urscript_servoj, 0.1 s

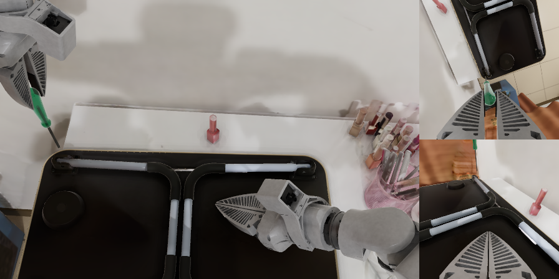R joints -81 -52 -25 -133 24 -37 23, 374 21 25, 35 72 -61, 90 -44 0, 0. L joints -75 43 160 -102 -34 9 -69, 466 347 237, -6 13 -99, -94 31 10, 23. Camera 38 26 856, 50 3 -86, 6 -100 0
servoj([-1.4158, -0.9042, -0.4385, -2.3133, 0.4236, -0.6497, 0.3965]) # right
rq_move(255) # right
servoj([-1.3115, 0.7504, 2.7906, -1.7830, -0.5875, 0.1583, -1.1958]) # left
rq_move(206) # left

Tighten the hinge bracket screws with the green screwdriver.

servoj([-1.4135, -0.9030, -0.4410, -2.3120, 0.4250, -0.6587, 0.3964]) # right
servoj([-1.2626, 0.7079, 2.7411, -1.7367, -0.8102, 0.5412, -1.1720]) # left
rq_move(255) # left
